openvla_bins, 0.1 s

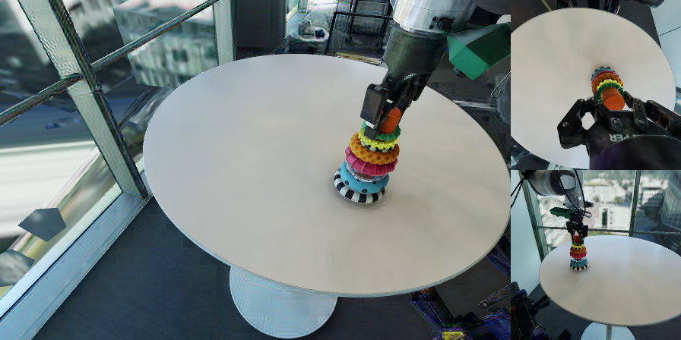R 224 -76 481, 0 70 71, -80 43 -43, 63. Camera 449, 1 -70 -72

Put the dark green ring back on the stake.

128 128 128 128 128 128 137
